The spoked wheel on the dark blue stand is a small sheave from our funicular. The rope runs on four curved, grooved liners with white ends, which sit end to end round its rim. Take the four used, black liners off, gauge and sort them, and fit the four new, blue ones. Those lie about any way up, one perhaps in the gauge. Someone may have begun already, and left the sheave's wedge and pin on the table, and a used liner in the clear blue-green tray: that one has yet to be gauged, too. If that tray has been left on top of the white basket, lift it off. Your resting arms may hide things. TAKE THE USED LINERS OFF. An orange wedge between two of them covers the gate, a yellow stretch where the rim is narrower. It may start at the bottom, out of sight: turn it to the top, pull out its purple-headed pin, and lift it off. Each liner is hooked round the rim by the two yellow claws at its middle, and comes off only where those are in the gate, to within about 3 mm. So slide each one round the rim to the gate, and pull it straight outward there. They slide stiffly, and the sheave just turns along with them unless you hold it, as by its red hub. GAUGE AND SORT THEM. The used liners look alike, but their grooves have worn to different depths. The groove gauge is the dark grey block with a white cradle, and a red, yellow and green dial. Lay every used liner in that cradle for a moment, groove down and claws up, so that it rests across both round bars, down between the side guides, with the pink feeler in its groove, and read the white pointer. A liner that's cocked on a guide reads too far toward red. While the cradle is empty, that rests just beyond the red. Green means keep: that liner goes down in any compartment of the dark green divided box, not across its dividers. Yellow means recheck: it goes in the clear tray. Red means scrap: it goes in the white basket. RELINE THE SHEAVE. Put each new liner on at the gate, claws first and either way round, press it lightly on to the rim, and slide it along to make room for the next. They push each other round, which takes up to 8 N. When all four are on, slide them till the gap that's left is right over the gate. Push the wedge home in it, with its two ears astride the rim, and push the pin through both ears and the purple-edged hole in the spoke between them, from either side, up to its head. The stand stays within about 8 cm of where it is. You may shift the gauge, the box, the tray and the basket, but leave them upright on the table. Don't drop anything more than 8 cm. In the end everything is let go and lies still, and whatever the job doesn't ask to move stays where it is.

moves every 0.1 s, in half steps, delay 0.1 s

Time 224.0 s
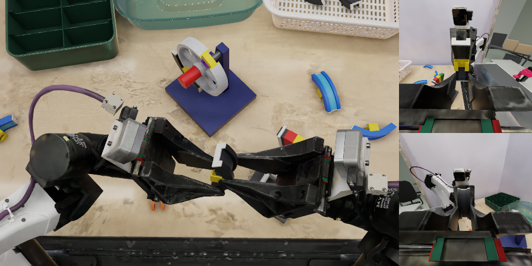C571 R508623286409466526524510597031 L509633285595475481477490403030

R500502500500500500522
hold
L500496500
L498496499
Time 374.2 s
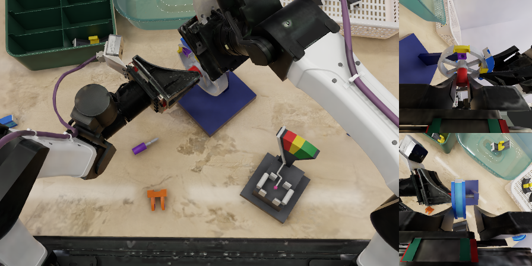C571 R507659347461579548576498565052 L499672344576499565510401488024

R484454484494494510500
R485426487496496511500
R477408496503494515500
R475408499504494516500
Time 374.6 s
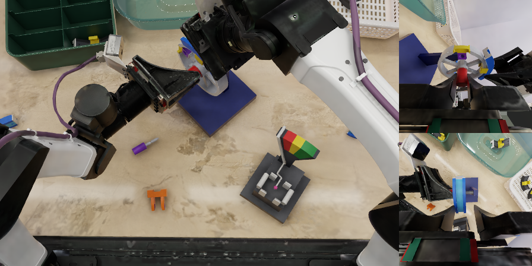C571 R508653345462580547576499565052 L499672344576499565510401488024

R481432501503492515510
R487450502502490513510
R517466507500494512508
R540472511502496513500
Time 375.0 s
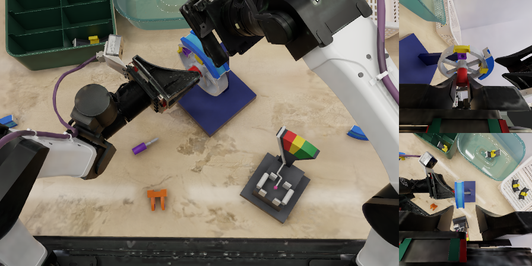C571 R510643345461577550576497564061 L499672344576499565510401488024

R539472513504496514500
R546470508505498515500
R547462502509500517500
R556460500511502518500
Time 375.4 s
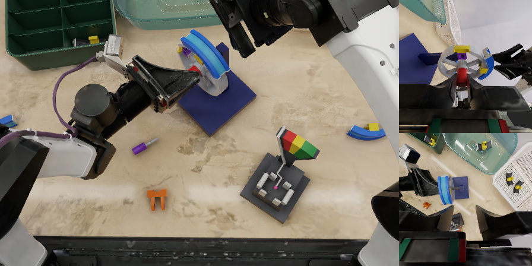C571 R520644349466580550579496561062 L499672344576499565510401488024

R531458502512498519500
R533464510515500518500
R531474514515500518500
R545484514513504517500
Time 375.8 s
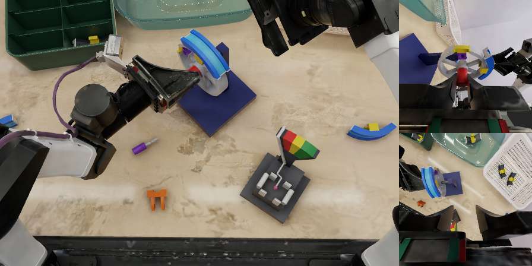C571 R534643348470580552583495555062 L499672344576499565510401488024

R527474518515502518500
R531472522520504518500
R528476523521504516500
R543486522521508516500
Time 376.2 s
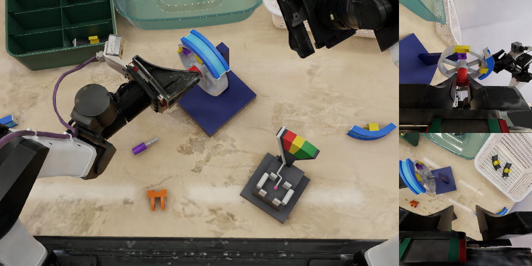C571 R546646349475581553587495549062 L499672344576499565510401488024

R527478525521504516500
R531480530522506515500
R530482531523506513500
R543492529524510511500
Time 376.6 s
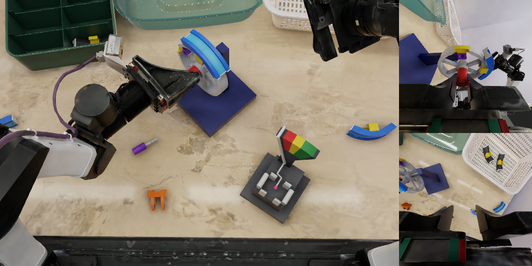C571 R556649349481581556591494541062 L499672344576499565510401488024

R531486530523508513500
R537486533524510511500
R536486537526510511500
R551498536526514508500
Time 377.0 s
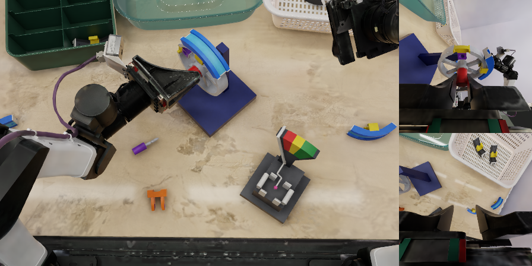C571 R567654349487581558594492532062 L499672344576499565510401488024

R538492534524510507500
R538490538526512508500
R540492539527512506500
R554502538528518504500
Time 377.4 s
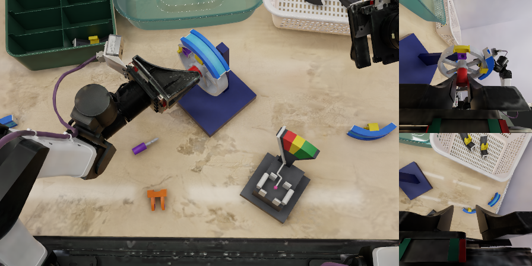C571 R576659349493580559597491523062 L499672344576499565510401488024

R543494537525514505500
R546494540526514503500
R547494543529516503500
R558506540527520502500
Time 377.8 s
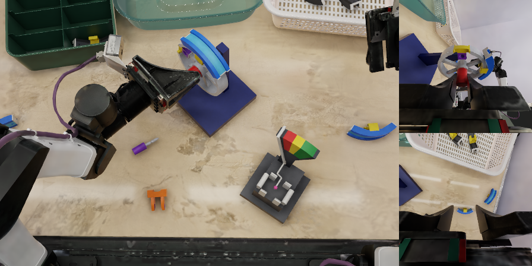C571 R585664349500580560598490514062 L499672344576499565510401488024

R545500538525516501500
R548496541527516502500
R550500545528516500500
R563514543525522501500
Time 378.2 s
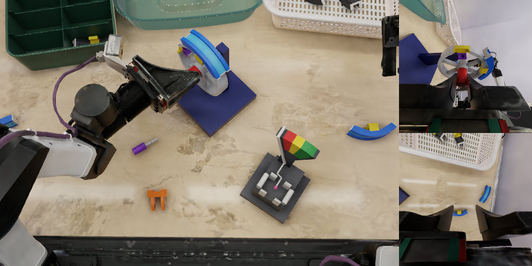C571 R595670349508579560599487504062 L499672344576499565510401488024

R550508541522518501500
R551512543523518500500
R552520546522520501500
R563532543522524501500
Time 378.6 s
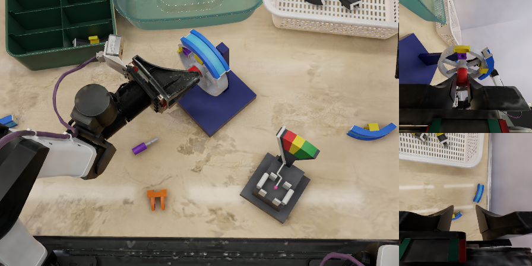C571 R605675349518577561598483493062 L499672344576499565510401488024

R552524542521520503500
R552524542522520501500
R552520542522518501500
R557524542521520500500
